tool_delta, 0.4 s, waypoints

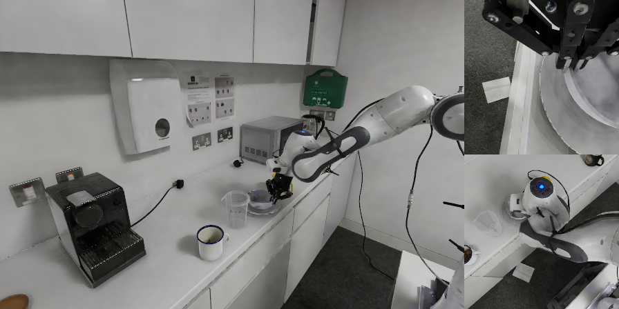R 181 543 860, -24 96 14, -77 -28 57, 6. Camera 601, 0 35 94, 100 0 0

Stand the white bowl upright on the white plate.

R492506509496497499494
